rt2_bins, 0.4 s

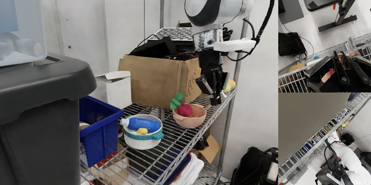R 546 -212 119, -29 8 -95, 26 96 0, 15. Camera 351 344 361, 65 -67 -36, -72 -69 -2

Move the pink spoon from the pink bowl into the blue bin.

0 144 154 189 133 141 81 255
